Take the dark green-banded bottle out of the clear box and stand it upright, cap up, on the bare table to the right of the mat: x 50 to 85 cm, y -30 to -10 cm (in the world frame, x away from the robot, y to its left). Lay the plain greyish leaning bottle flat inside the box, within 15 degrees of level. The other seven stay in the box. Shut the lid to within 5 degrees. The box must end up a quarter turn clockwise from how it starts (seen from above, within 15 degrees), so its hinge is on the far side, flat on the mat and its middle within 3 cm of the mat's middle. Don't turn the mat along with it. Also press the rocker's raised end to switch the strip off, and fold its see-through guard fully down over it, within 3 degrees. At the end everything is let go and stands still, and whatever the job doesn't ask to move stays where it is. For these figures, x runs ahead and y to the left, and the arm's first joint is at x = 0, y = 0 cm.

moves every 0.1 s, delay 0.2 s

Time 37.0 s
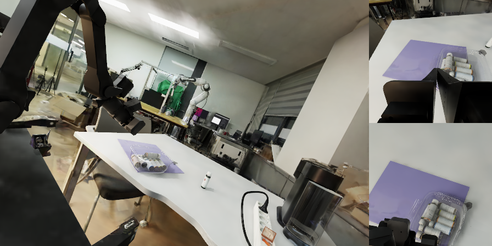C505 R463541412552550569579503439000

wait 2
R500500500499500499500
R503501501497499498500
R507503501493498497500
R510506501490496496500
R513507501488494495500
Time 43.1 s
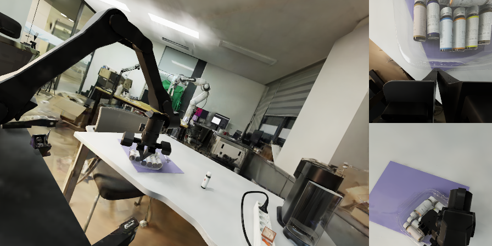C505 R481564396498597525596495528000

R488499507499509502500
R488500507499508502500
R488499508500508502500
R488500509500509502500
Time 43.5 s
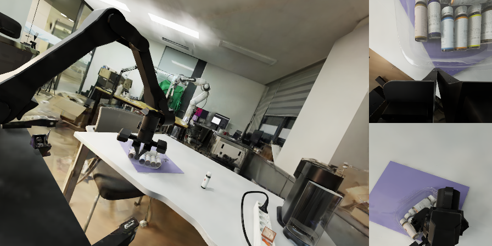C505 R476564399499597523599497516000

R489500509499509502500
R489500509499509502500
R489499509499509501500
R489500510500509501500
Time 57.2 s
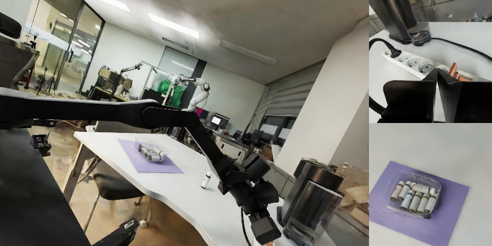C505 R598556359585549518508522403000

R497501490499500505500
R497502490499500505500
R497502490499500504500
R496505491499500504500
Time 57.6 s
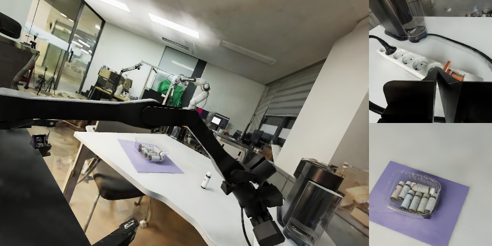C505 R597557356582555517507521403000

R497505491499500504500
R497505492499500504500
R497506491499501504500
R498508493499501504500
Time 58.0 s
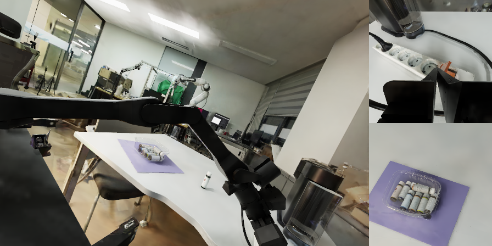C505 R595558353579559518506521402000

R499509494499500503500
R499509497
R499510497
R499510498
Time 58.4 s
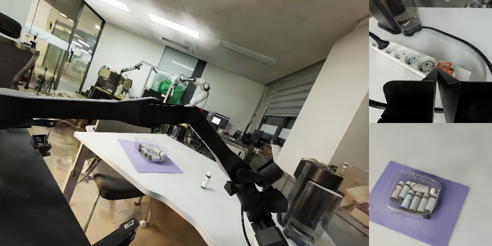C505 R595559351577562517505521402000

R499509499
R499499498
R498492499
R494492498498497499500
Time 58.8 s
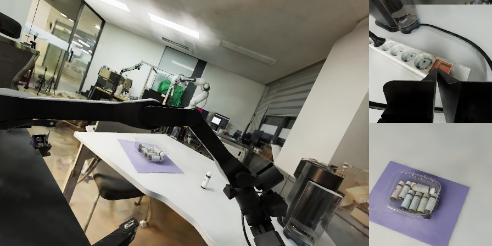C505 R595561350576562517505520402000

R493492497497495498500
R494495496497495498500
R495497497498496498500
R496498498498496499500
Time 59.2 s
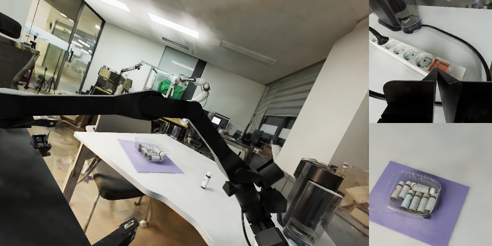C505 R592559349576562518509517402000

R496497499499497499500
R496498499498496499500
R497499498
R498499499499497499500
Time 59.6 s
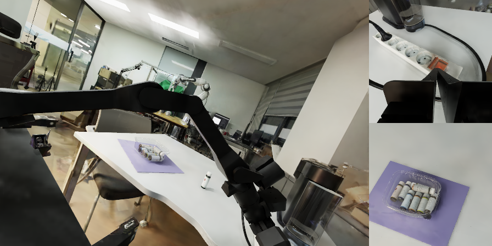C505 R591558349576561521515515402000

R497497498499497498500
R496498498498497498500
R496497498498497499500
R497497498499497499500
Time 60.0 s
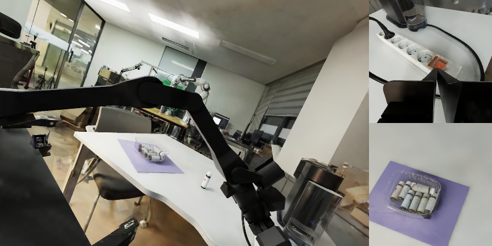C505 R589557348576560523519514403000

R498497499499497499500
hold
hold
hold
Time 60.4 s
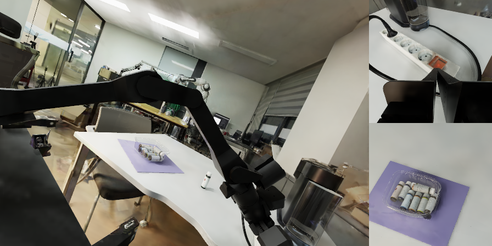C505 R588556347576560526523512403000

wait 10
R496497499501502500514
R493491498502503500514
R491491496502504500524
R491490496502504500512
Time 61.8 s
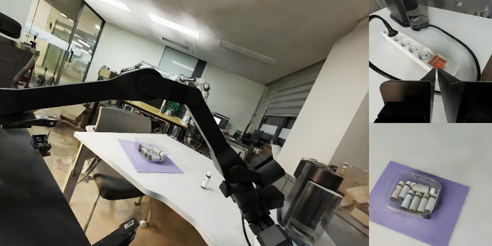C505 R587556347576560525522512403010

R491491497502504501522
R491491496503504501513
R492490496502504500523
R491491496502504500513
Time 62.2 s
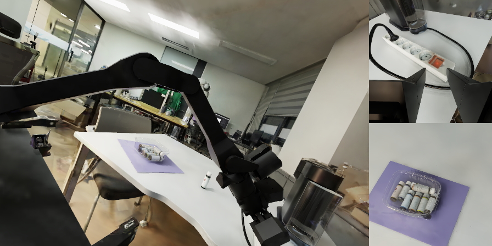C505 R584551346577559523517515403039

R491491496502504501522
R491490496502504501512
R491491497502504501522
R491491496503505500512
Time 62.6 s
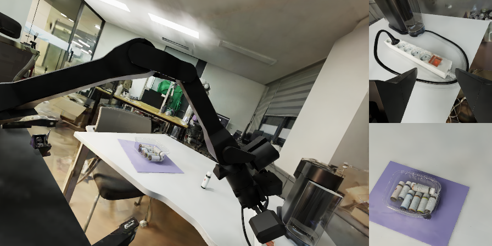C505 R581547345578559520512518402069

R495495498502503500508
R498499499
hold
hold
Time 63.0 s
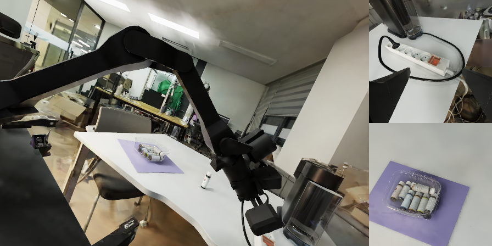C505 R578544344579559518506521402087

hold
hold
hold
hold
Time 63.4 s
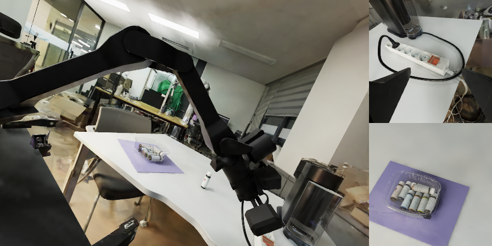C505 R578544344579559517506520402086

hold
hold
hold
hold
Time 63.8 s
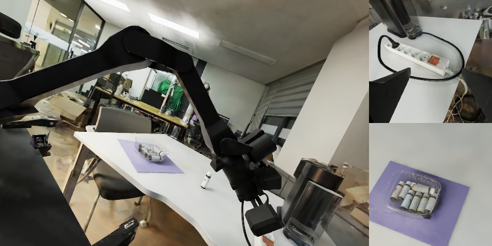C505 R578544343579559517506520402086

hold
hold
hold
hold
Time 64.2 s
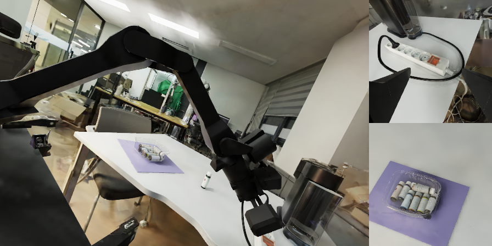C505 R578544343579559517506520402086

done
